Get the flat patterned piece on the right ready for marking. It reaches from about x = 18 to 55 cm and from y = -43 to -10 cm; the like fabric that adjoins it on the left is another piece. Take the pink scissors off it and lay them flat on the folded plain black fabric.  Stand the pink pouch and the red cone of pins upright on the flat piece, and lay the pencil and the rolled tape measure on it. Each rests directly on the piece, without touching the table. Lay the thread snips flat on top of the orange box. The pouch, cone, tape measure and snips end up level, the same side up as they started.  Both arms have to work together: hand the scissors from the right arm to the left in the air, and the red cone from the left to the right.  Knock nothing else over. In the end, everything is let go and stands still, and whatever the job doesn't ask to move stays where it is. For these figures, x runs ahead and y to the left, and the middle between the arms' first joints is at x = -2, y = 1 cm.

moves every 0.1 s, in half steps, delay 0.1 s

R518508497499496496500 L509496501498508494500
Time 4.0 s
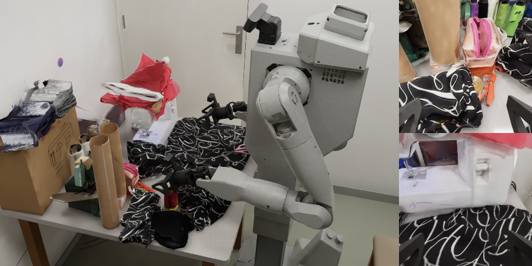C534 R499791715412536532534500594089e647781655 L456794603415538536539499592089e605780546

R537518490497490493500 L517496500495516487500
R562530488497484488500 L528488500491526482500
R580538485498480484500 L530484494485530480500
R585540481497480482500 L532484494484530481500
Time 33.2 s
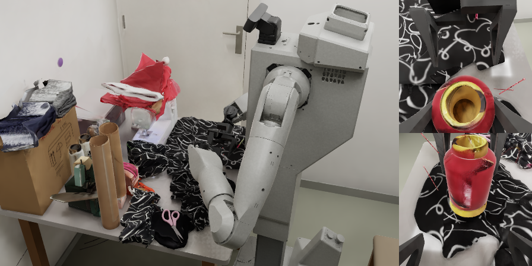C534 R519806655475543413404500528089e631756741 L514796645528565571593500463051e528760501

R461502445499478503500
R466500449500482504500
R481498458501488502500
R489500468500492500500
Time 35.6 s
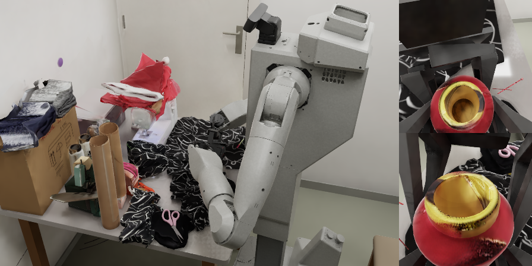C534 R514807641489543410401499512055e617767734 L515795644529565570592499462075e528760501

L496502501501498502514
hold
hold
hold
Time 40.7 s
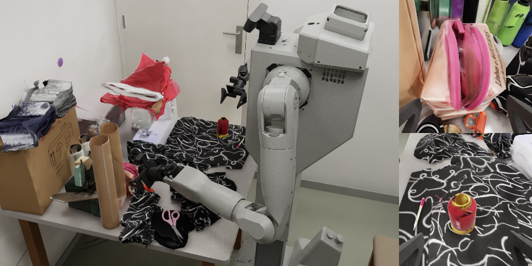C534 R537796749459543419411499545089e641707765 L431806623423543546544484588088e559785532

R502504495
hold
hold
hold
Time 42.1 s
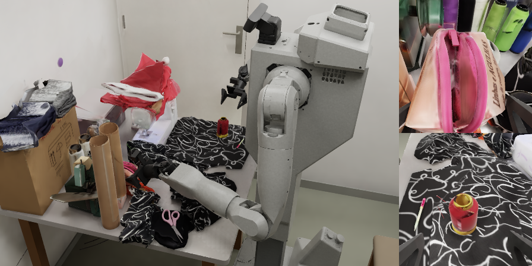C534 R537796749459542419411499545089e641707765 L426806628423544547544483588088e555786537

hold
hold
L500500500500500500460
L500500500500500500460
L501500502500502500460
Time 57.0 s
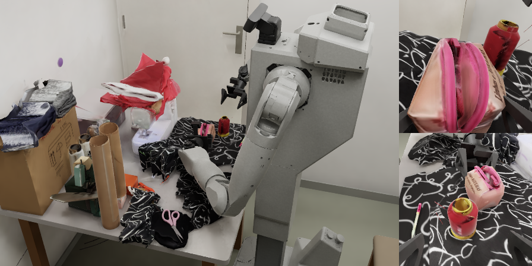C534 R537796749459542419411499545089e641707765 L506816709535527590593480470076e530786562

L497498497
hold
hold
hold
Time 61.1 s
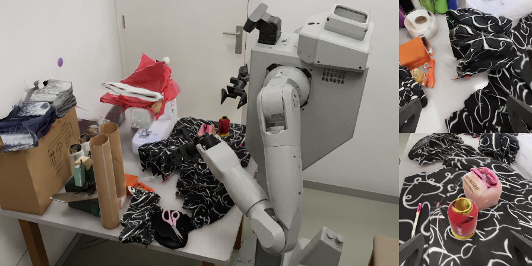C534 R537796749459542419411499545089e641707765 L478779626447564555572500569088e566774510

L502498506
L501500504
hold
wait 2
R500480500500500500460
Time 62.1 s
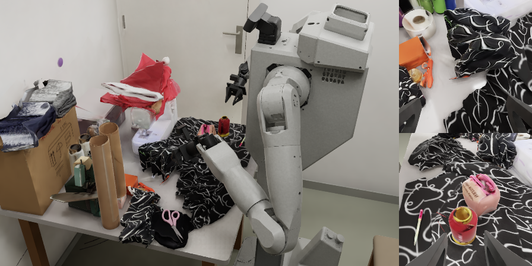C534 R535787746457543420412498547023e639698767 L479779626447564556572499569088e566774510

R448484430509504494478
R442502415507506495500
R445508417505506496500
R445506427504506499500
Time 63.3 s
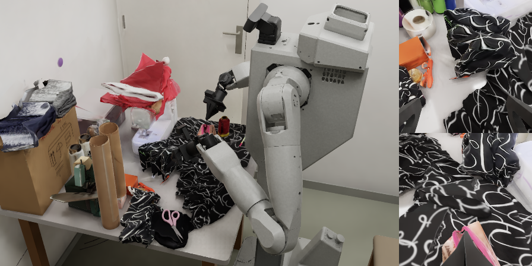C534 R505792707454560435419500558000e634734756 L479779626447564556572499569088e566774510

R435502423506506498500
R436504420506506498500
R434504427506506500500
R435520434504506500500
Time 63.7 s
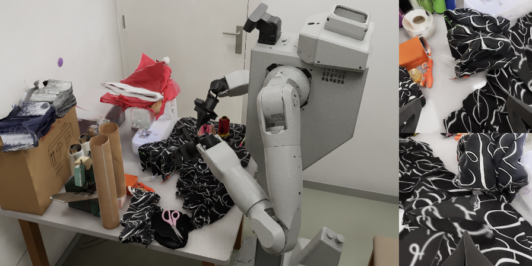C534 R494795692453565440421500562000e624750748 L479779626447564556572499569088e566774510

R439534434504506499500
R451564448
R464582465502502499500
R479574485
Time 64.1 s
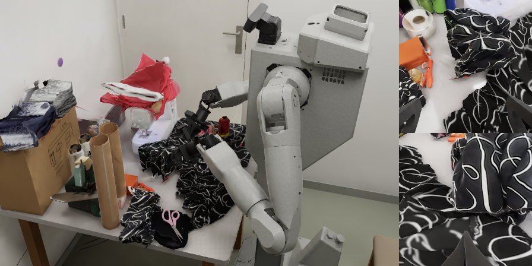C534 R484806680452566442423500564000e616761741 L479779626447564556572499569088e566774510

R488558496
R494528500
R494506502e500508489
Re501506493
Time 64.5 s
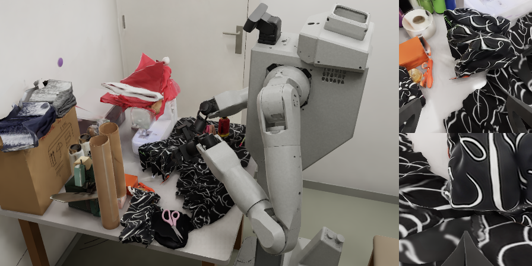C534 R483815680453567443423500564000e614764737 L479779626447564556572499569088e566774510

hold
R503504497
R505504496
hold
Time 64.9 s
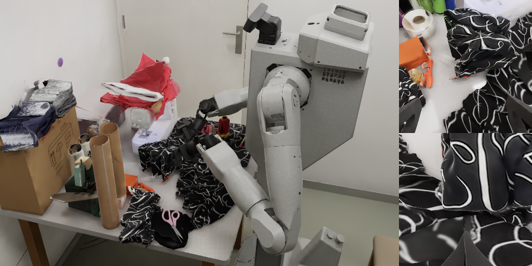C534 R482814681452567444424499564000e613765737 L479779626447564556572499569088e566774510

hold
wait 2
R490500491
R481500480
R478498468498504501500
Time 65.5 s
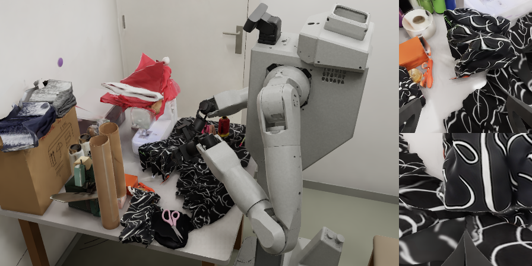C534 R482814678452567443423500564000e613766735 L479779626447564556572499569088e566774510

R475494469499506503500
R480496471501510502500
R484498470500514500500
R483496468501516502500
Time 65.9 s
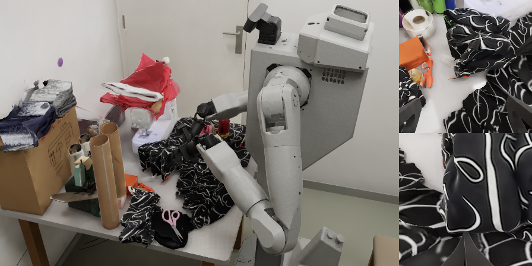C534 R478814674449568447428500569000e611770730 L479779626447564556572499569088e566774510

R487496462498516501500
R485496463498514501500
R483496468498514501500
R487496479498508501500
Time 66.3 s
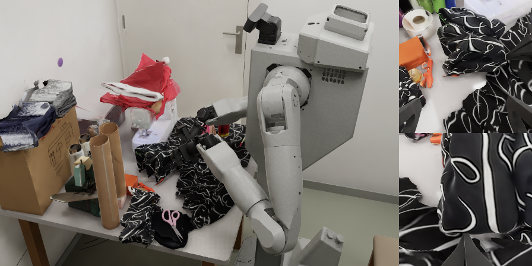C534 R476815667444567452435500576000e610774724 L479779626447564556572499569088e566774510

R494494491
R496496501
R498498505
R498496505
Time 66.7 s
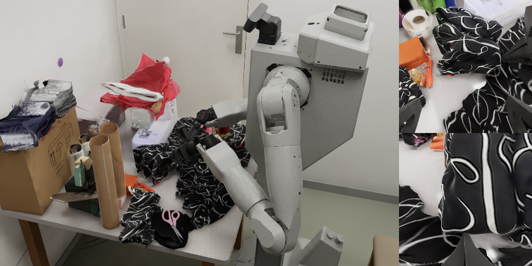C534 R475815665443567452436501577000e610776722 L479779626447564556572499569088e566774510

R498496505
R498498505
hold
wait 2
R519488516 L500500500500500500460
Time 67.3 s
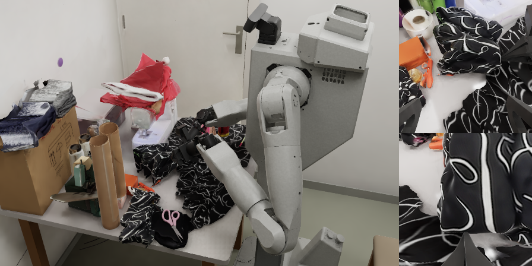C534 R475814665443567452436501577000e611775723 L479779626447564556572499569088e566774510

R538476530 L500500500500500500460
R574480524505500496500 L492524501500494500460e478486478
R602492507507500491500 L485548500500490500460e476486477
R625506473508498488500 L474584495497488499461
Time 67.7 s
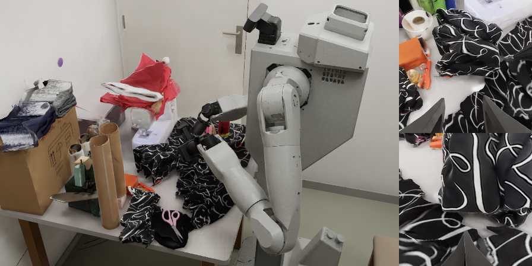C534 R485808671442568455437497578000e620771727 L480783629447564556571496570024e565774509

R633516455507498486500 L462600492496484501476
R633518449509498484500 L463602500498484501500e496510517
R629518450509498484500 L470598512499488498500e487514522
R601512462506498489500 L462584518498490501500
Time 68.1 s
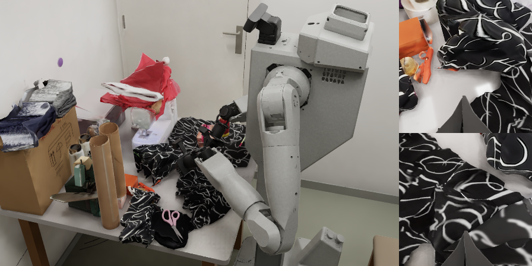C534 R509810662449576459436499577000e635766728 L474803629443564551564497577000e564775511

R576512474505498491500 L457578522499492503500
R540508486504500494500 L462560524
R512502497e499490513 L473550524
Re493492514 L484526513
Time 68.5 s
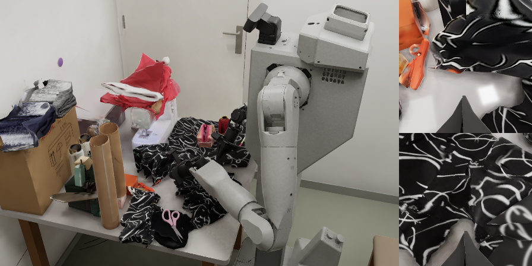C534 R519813658452579461437500577000e642763728 L466816632440564548561498579000e561778516

L491504504
L496498500
hold
hold
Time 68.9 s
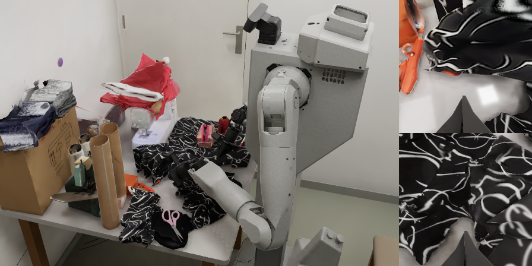C534 R520813658453579461436500577000e641763730 L465817633440564547561498579000e560779518

L497498497
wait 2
R499516498 L493510505
R501532497 L487524510498498501500
R501542497 L478526515
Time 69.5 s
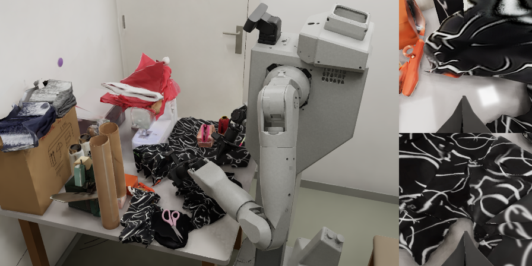C534 R519814658453579461436499577000e641763729 L463818634439564547561499580000e559780520

R500544496 L480526521497498499500
R500542496 L473514518
R499542496e494504500 L465506514498502501500
R492536497e487506501 L462502507500508500500
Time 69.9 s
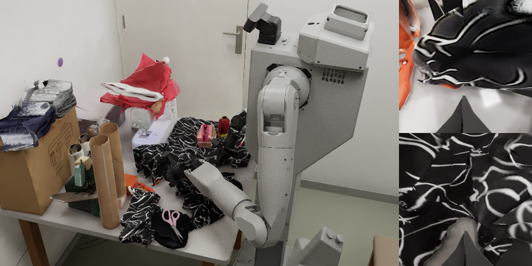C534 R520823657453579461436499577000e640764728 L459822637439564546560500580000e555781523

R484530498 L461500500500510500500
R471518499 L461500494498510501500
R459510499 L458502493498510501500
R454506499 L460502497498512501500e447484487
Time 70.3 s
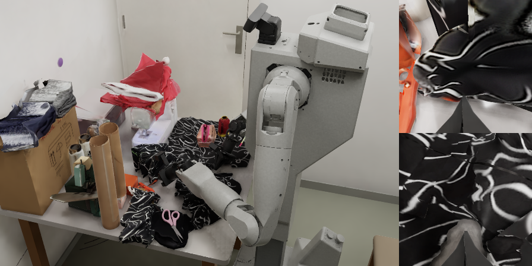C534 R516826656453579460435501576000e636767727 L452821638443564551566500575000e548780523

R454504499 L460502497498512501500e447484487
R456504498 L458500497500510500500
R456504498 L459500499500508500500
R472506500 L475500502
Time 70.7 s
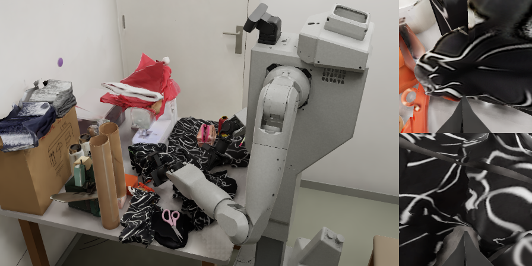C534 R508825654453579460435501576000e630770725 L445822639447564556572500569000e540778522

R487506505e489500504 L489500500
R500508504e497496508
R502506506 L504504499
R501506504 L503504497
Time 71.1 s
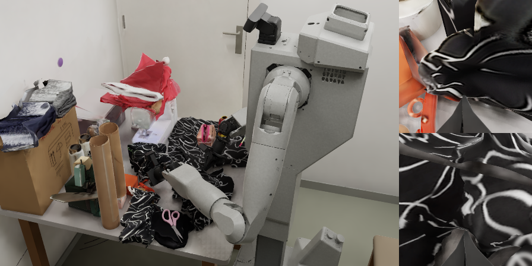C534 R506825654452578460436500577000e628771724 L443821639447564556573500569000e537777522

R501506504 L501504497
R503506503
R503506503
R501504504
R501504504
R503504501
hold
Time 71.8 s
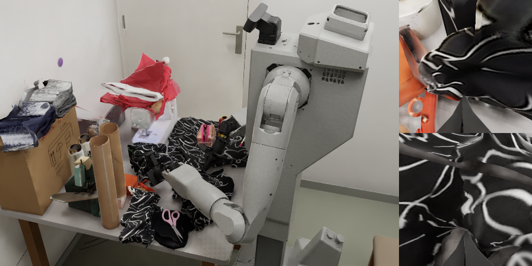C534 R506826654452578460436500577000e628771725 L443821639447564556573500569000e537777522

hold
R515492511 L491500506500504500500
R531482518 L481500512500506500500
R532460520 L472498516498508501500
R523444514 L465492516499506503500
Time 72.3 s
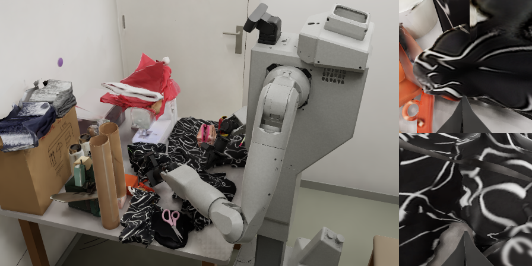C534 R510825659454580463436499577000e630768728 L442823640450565558575499566000e535777522

R509426505495498504500 L474490510
R506424504495498504500e505472533 L487490505
R507426506e502470536 L498494505
R507428512 L500496504
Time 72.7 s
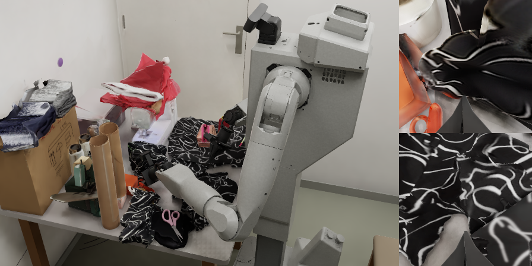C534 R513812661454580461436501577000e633763733 L438823641450565557576500565000e532777524

R503434507 L500496504
R500442504 L500496504
R503466497 L499496503
R501482491e496492510 L499496503
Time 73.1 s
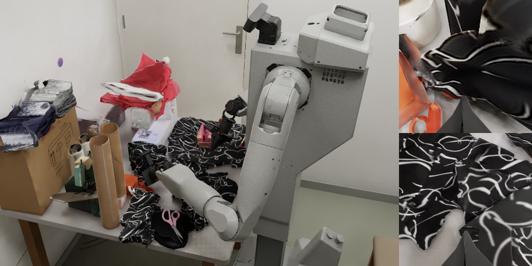C534 R513803664453579462436499577000e633759737 L438823641450565558576500565000e532777524

R498488490e495494509
R497488493
R495486493
R494488491
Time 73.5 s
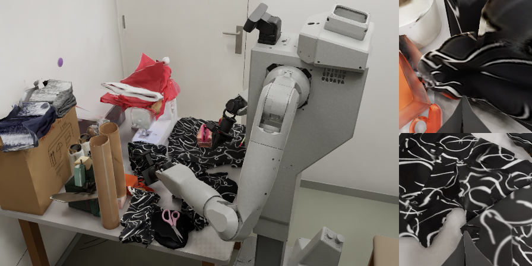C534 R514803664453580462436500577000e633758738 L438822641450565558576500565000e532777524

R497492493
R498494494
R499494496
hold
hold
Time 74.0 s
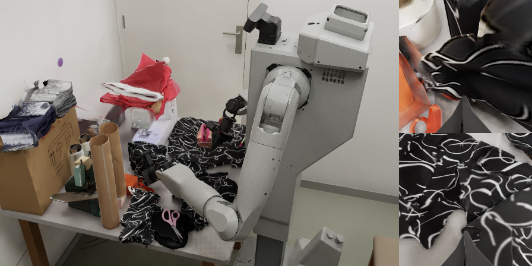C534 R514802663453579461436500577000e633758738 L438822641450565558576500565000e532776523

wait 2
L516492481500500500540
L532484461500500500540
L550488452495484493540
L554504446490466485522
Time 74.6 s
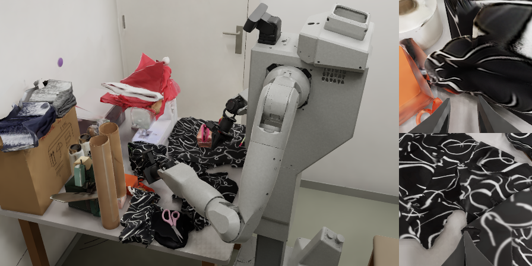C534 R514802663453579461436500577000e633758738 L441818635447565554573503568041e536777522

L554512468490464480508
L551510488494466479500
L542512492494468481500e552530548
L536508492495468483500e544524545
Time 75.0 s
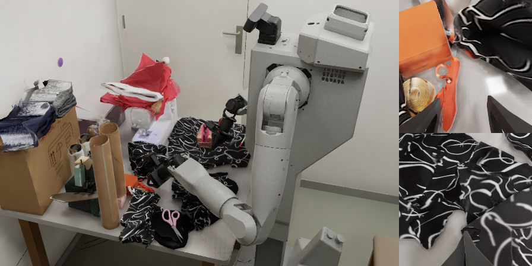C534 R514802663453579461436500577000e633758738 L449819629443575534552501585048e549782527

L526506483494470485500
L519502482495470487500
L531508496500476485500e547520552
L532512498500480485500e540516546
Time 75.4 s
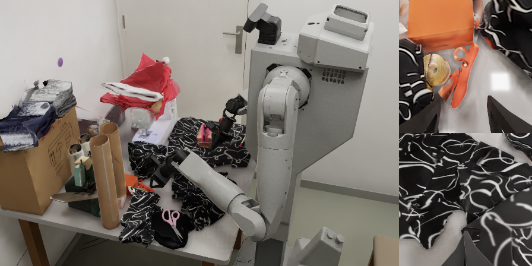C534 R514802663453579461436500577000e633758738 L451818624444581518533502595048e556786536

L519508499501490491500
L511506500
L507506501
L505508496
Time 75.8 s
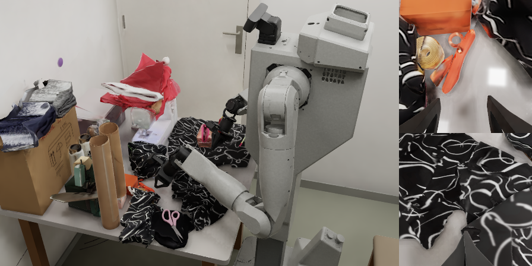C534 R514802663453579461436500577000e633758738 L453819625446583516529500596048e560788541

L505508496
L505508496
L503506497
hold
hold
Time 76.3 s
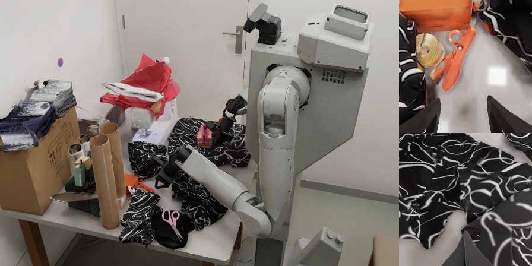C534 R514802663453579461436500577000e633758738 L454819625446583516529500596048e560788541

hold
L495506498
L490514497
L489518494
L489520494
L490518497
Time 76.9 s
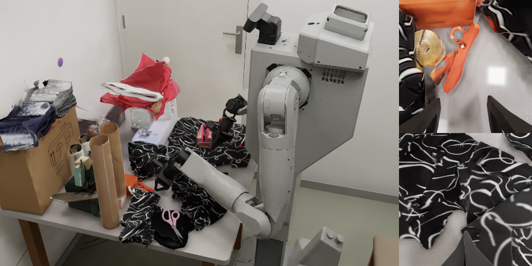C534 R514802663453579461436500577000e633758738 L453823624447583517529499596048e559787539

L488520498
L491518499e482496488
L494518500e481496486
L497510503
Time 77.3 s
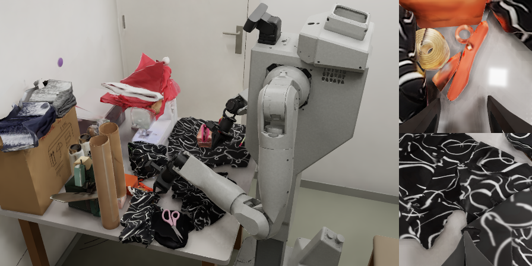C534 R514802663453579461436500577000e633758738 L452827623447583516529500596048e558787538

L496502501
L501498513
L504500520
L503498518
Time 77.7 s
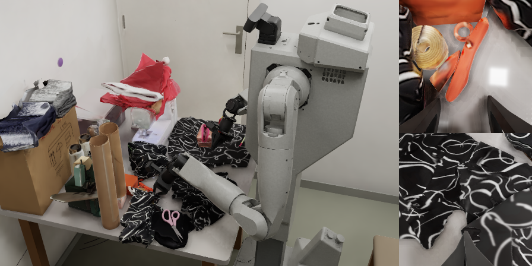C534 R514802663453579461436500577000e633758738 L452827623446583516529500596048e557787538

L503498518
L505498517
L506498519
L505498517
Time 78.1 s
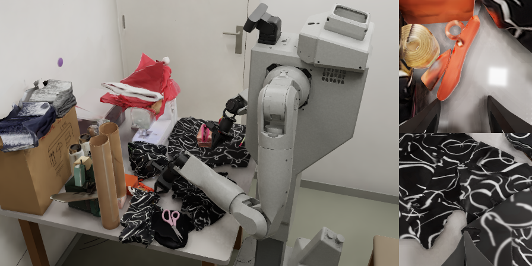C534 R514802663453579461436500577000e633758738 L453827626447583516529500596048e557787539

L502498516
L502498514
L501498513
L502498510
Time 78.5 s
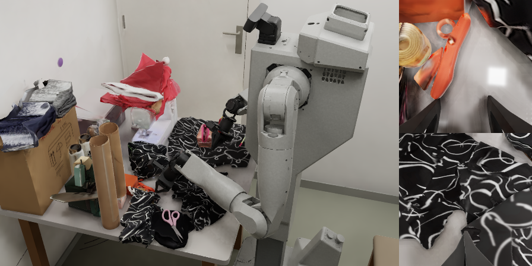C534 R514802663453579461436500577000e633758738 L454827628447583516529500596048e557788541

L500498504
L498498505
L498498505
L497498503
L499498503
hold
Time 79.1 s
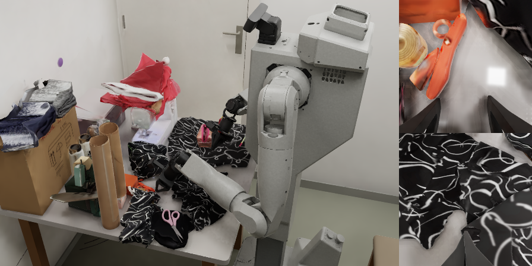C534 R514802663453579461436500577000e633758738 L454827628447583516529500596048e557788541

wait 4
L499482496
L499464492500504500500
L490472485500512500500
L476488473502518499500
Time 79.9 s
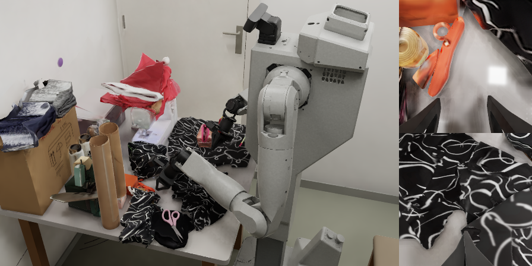C534 R514802663453579461436500577000e633758738 L454823630447583519533499594048e556787539

L476502467498512501500
L483500474
hold
L507502506
